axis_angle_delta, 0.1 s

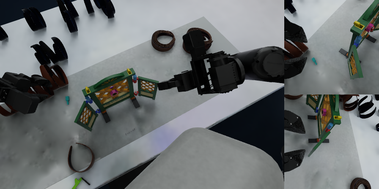R 380 -179 288, 47 27 -84, 2 -96 -29, 38. L 558 229 275, 22 -32 -92, -56 73 -39, 34. Camera 165 21 872, 34 -17 -93, -44 -90 0

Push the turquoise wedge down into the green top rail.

right rotation: 0.95 0.30 -0.09 0.1; gripper: 3.8
left position: 0.8 1.0 -1.5; rotation: -0.13 0.27 0.95 9.5; gripper: 3.4
